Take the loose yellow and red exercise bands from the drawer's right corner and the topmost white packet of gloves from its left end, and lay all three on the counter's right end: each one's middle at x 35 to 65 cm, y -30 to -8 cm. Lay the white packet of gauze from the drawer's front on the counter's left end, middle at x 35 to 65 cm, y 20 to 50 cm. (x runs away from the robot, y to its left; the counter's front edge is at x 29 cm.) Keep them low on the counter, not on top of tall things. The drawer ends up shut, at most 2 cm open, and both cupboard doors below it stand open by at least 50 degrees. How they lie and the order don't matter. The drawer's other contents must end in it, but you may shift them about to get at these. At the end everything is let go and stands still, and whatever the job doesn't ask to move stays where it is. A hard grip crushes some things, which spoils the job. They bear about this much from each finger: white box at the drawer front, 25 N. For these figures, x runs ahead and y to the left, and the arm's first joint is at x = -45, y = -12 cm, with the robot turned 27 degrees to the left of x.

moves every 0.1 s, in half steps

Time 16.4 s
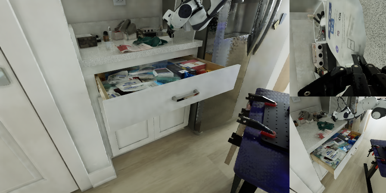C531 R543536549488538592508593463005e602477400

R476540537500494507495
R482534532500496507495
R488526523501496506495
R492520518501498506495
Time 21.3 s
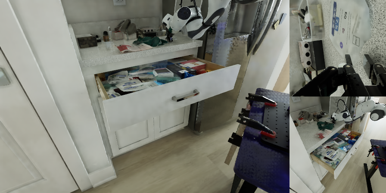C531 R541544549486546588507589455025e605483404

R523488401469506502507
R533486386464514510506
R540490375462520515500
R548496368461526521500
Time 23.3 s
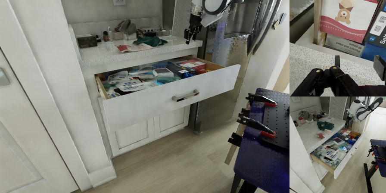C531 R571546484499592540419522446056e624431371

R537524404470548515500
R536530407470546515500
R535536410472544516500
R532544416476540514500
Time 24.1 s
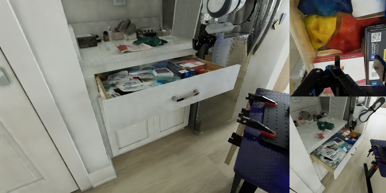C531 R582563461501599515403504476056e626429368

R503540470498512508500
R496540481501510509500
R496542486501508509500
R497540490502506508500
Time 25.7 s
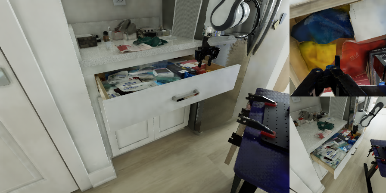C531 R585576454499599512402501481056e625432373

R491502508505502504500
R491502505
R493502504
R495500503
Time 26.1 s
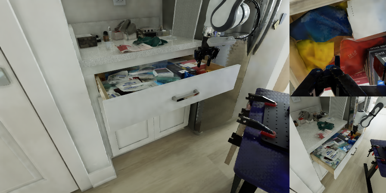C531 R584576454498599513402500481056e625432373

hold
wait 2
R501512502
R503524501
R501532502
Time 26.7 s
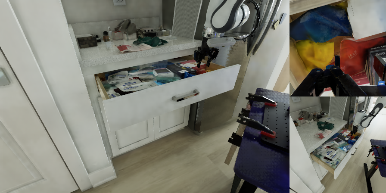C531 R584578455498599514402500482056e625433374

R501536502
R499534503
R498528504
R496524505
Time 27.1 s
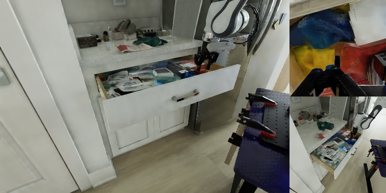C531 R585583454498599513402500481056e624435377

R497522506
R498522508
R496522509
R496522509
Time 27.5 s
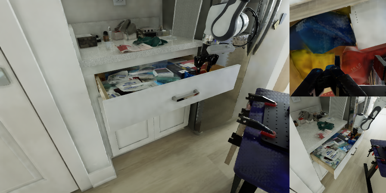C531 R585586454498599513402500481056e623436379

R496522509
R496520509
R498520508
R498520508
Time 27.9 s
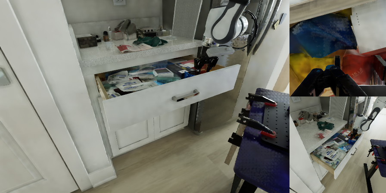C531 R585589453498599513402500481056e622438381

R498520508
R498514508
R500512507
R501510509
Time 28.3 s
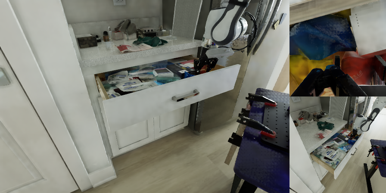C531 R584590453497599513402500481056e621439381

R501508509
R501506509
R501506509
R502506508
R501504506
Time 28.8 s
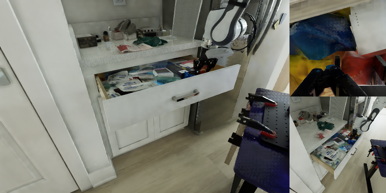C531 R584590454497599513402500481056e621439382

R503504505
R503502505
hold
hold
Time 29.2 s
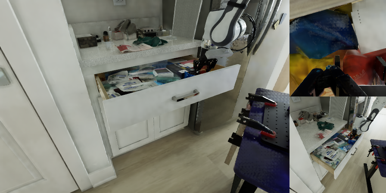C531 R584591455498599514402500482056e621440383

R501496497
R501496497
R501496497
R501496497
R501496497
R501496497
R501496497
R501496497
R501496497
R501496497
R501496497
R501496497
R501496497
R501496497500500500460
R501496497500500500460
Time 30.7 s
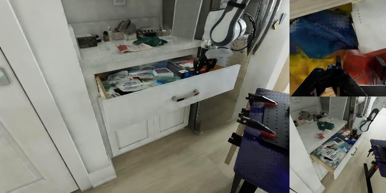C531 R584591455498599513402500482050e621440383

R500496496500500500460
R500498496500500500460
R500500496500500500460
R500500496500500500460
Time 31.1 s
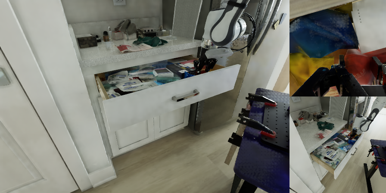C531 R584591455498599513402500482044e621440382

R500500496500500500460
R500500496
R500500496
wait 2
R501486497
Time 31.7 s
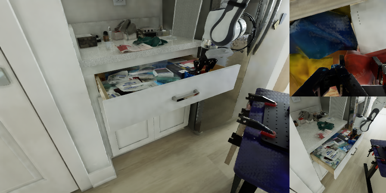C531 R584591454498599513402500481044e621439382

R502474496
R503458494
R506448490
R507444489
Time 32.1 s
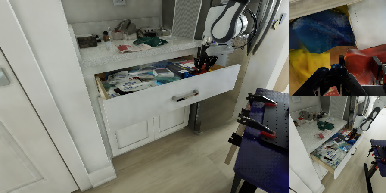C531 R584586454498599514402501481044e622436379

R508442486
R511440487
R511438487
R510418489
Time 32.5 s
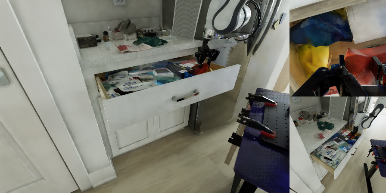C531 R585577452499599514402501482043e624431372

R506398494
R503394498
R501398502
R503434501
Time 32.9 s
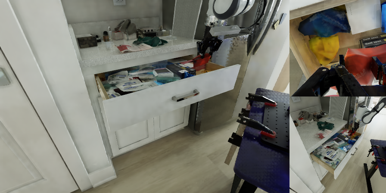C531 R585562452499599514402502482043e628426363

R503466501
R503492501
R499504503
R498504504
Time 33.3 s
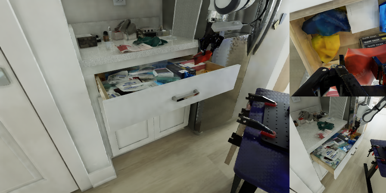C531 R586560451499599514402502482043e629425359

R497502506
R495502507
R495502507
R495502507
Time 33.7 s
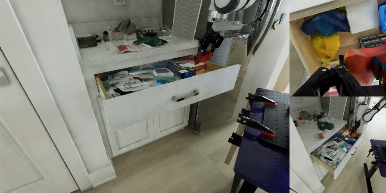C531 R586560451498599513402501482044e629425359

R495502507
R495502507
R495502507
R497502506
R499502505
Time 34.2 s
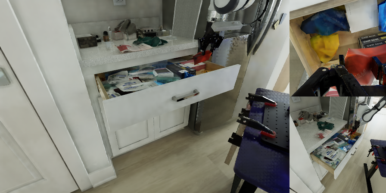C531 R585560452498599513402500482044e629425360

hold
hold
hold
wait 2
R499476514
